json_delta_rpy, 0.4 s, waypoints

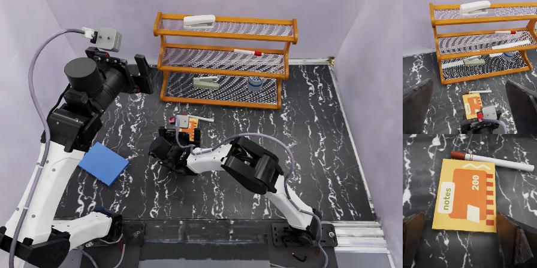R 359 94 28, 95 -8 -32, -8 -100 1, 91. L 324 176 428, 93 -34 -11, -33 -94 12, 92. Camera -189 4 946, 52 2 -86, 1 -100 -2

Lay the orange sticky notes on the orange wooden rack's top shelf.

{"right": {"position": {"x": 3.8, "y": -5.9, "z": 10.5}, "rotation": {"roll": -0.4, "pitch": -2.0, "yaw": -2.8}, "grip": 1.00}, "left": {"position": {"x": 0.0, "y": 0.0, "z": 0.1}, "rotation": {"roll": 0.0, "pitch": -0.1, "yaw": 0.0}}}
